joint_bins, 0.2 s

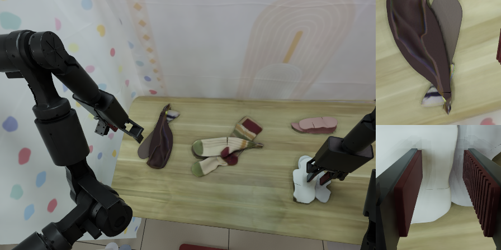R joints -59 99 123 -97 -8 129 3, 444 -288 41, -14 1 -99, -16 -99 2, 30. L joints 13 104 -123 -84 -144 -144 26, 490 301 203, 2 0 -100, 35 94 0, 83. Camera 246 18 807, 42 15 -89, 12 -99 -11

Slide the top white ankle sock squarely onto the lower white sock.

127 128 129 127 129 128 129 0 128 128 128 128 128 128 128 254
